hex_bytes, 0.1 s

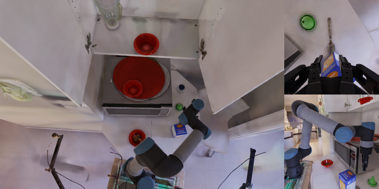R 373 1383 358, 0 100 0, 77 0 -64, 34. Camera 1596, 0 93 36, 100 0 0

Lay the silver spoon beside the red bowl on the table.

8008008008008008009AD
